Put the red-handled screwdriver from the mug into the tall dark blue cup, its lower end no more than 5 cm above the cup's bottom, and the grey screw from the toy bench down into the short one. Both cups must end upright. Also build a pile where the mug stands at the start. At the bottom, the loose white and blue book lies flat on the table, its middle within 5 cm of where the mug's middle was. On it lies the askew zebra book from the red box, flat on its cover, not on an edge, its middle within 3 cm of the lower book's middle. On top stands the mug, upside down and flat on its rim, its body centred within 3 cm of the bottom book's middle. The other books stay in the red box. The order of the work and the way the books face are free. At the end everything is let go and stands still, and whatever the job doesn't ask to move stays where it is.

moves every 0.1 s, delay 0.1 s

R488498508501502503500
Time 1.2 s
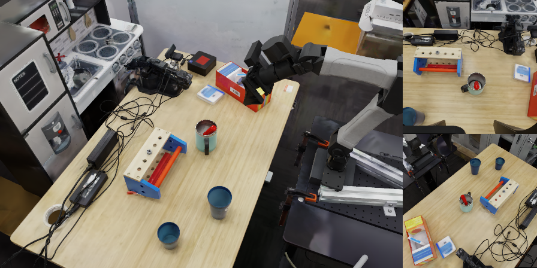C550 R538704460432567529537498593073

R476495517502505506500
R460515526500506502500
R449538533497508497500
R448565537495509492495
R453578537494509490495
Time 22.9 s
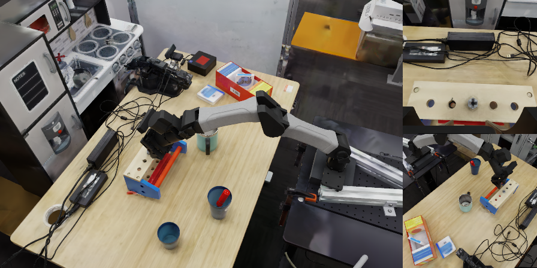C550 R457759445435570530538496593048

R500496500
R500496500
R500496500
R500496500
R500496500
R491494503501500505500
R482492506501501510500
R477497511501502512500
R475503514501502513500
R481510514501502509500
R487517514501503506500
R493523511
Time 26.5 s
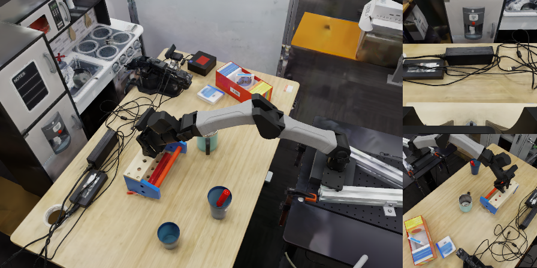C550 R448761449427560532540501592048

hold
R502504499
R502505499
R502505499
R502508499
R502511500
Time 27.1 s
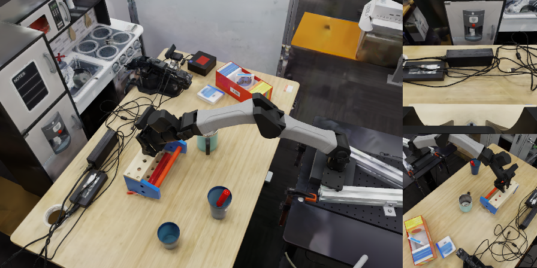C550 R448760449426560532540501592048

R502510499
R501510500500500499500
R499508500
R498506500
R498509500500500499500
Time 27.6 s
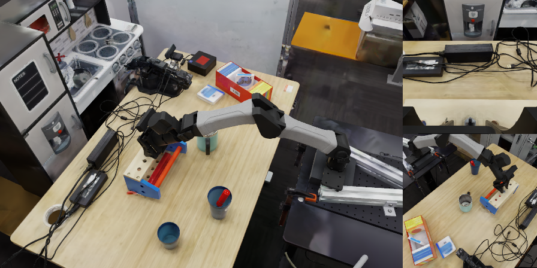C550 R450763449428562532541499591048

R499512500
R499512500
R499515500
R500518500500500498500
R500518500
R500521499
R501524499
R501524499
R502527500500500497500
R502529500500500496500
R502530499500500496500
R502532499500500496500
R503535499500500495500
R503536499500500495500
R504538499500500495500
R505541499499500494500
R504541500499500494500
R505544499499500494500
R505544498499499494500
R505540498499499494500
R505541498499499494500
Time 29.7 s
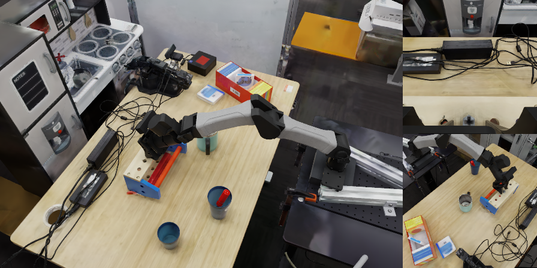C550 R451765449429563532541499591048

R500500500500500500500
hold
R500502500
R500502500
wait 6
R500501500500500500460
R500501500500500500460
R500501500500500500464
R500501501500500500485
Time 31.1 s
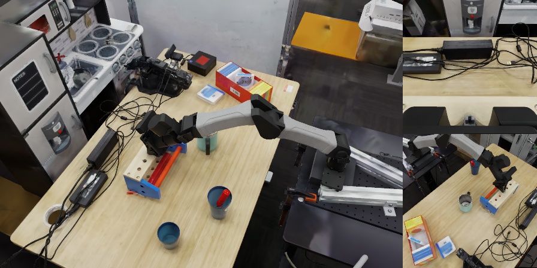C550 R451765449429563532541499591014

R500501500500500500486
R500501500500500500486
R500501500500500500486
R496481500500500503490
R491461501501500507490
R494455501501500506490
R496449500501500505490
R497442498500499505490
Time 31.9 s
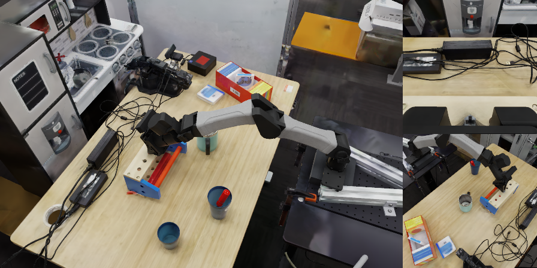C550 R451762449430563532541499591014

R499440496500499504490
R500437493500497503490
R501435490500495503490
R502444475500490502490
R504454460500486500490
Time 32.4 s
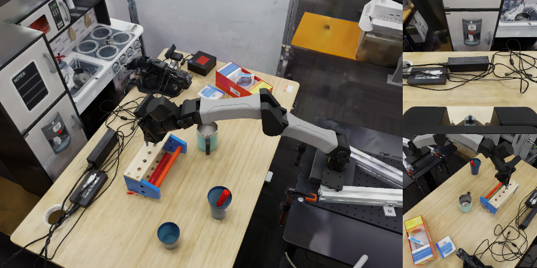C550 R450742449427560533541500591014

R511501435500479490490
R516544414499473482490
R523555402499470479490
R526553401499469480490
R530551408500470481490
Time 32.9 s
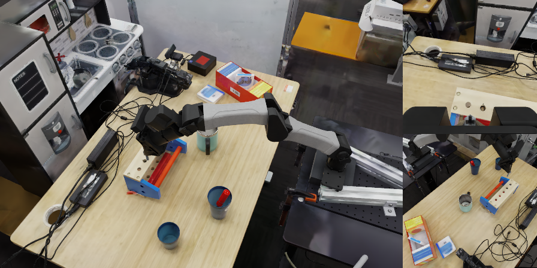C550 R454741420427568513516497599014

R533550415500470482490
R535547423500472483490
R537546428501473483490
R539545432501474484490
R540543434501475485490
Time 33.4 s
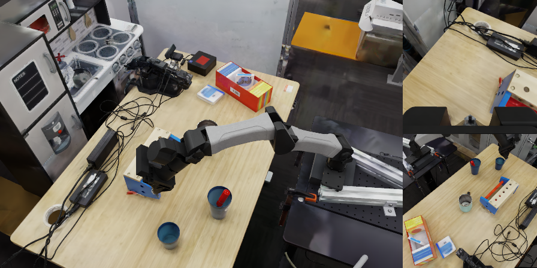C550 R466747390437577492484497599014

R533538447501480488490
R527536460501484489490
R516534481501490492490
R508531494501495494490
R502528502501498495490
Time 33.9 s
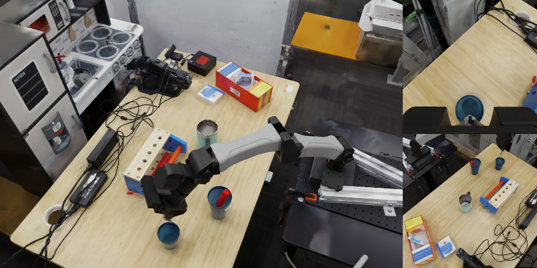C550 R474750374444581482468499595014

R501525502501498496490
R501524501501498496490
R501524501501498496490
R501524501501498496490
R501524500500497496490
R501521500500498497490
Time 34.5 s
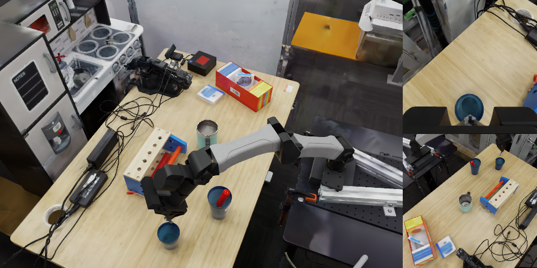C550 R474753374446582483468498595014

R501513500
R500503499
R499500498
R498499497
R497497498
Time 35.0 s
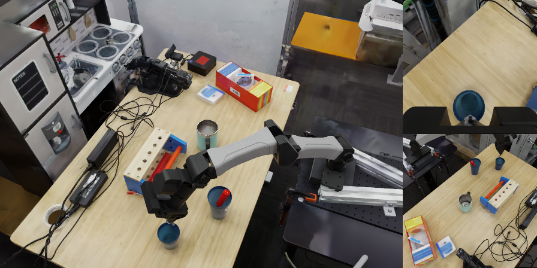C550 R475757375448584482466499594014

R497497498
R498498499
R499498499
R499497500
R499494499
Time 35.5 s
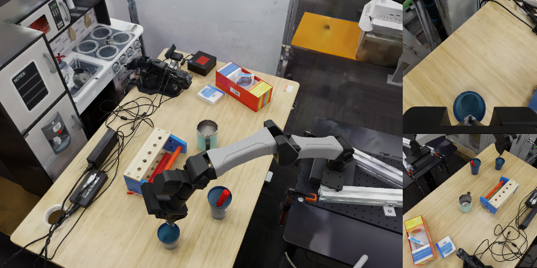C550 R475758375448584482466500594014

R498493499
R499493499
R499494499
R499494500
R499494500
R499494500
R499494499
R499494500
R486487495498500507490
R474480490496500513490
R475501490497500510490
R482528493499499505490
R489546495501499501490
R493560497502500497490
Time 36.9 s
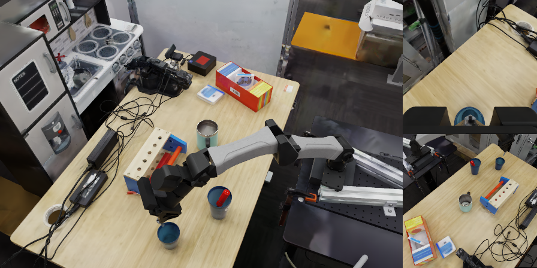C550 R467752372438575478466500594014

R499566499503500494490
R502564500503500494490
R502550500502500495490
R500537499502500497490
R509540503503500493490
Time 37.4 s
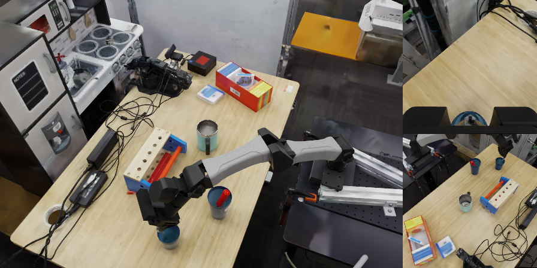C550 R466766372440577479466499594014

R518548506505500489490
R519545507505500489490
R519544507505500489490
R519544507505500489490
R519543506504500490490
R519543506504500490490
R517540506504500490490
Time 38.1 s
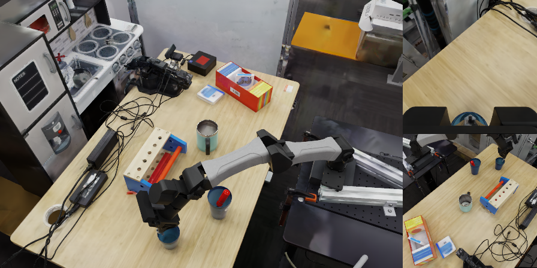C550 R469771372444580480466499594014

R509525503503500494490
R505514502502500497490
R502504501
R499496500
R499496500
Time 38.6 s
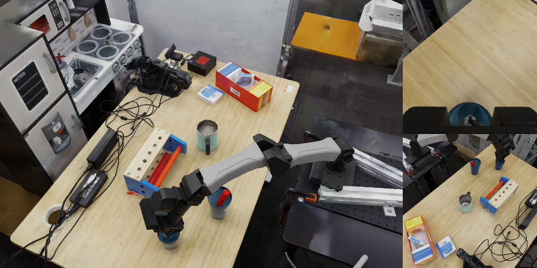C550 R471779373449584482466499594014

R499496500
R499496500
R499496500
R499496500
R499496500
R499497500
R499497500
R499497500
R499497500
R499497500
R499497500
R499497500
R499497500
R499497500
R499497500500500500514
R499497500500500501514
R499497500500500501514
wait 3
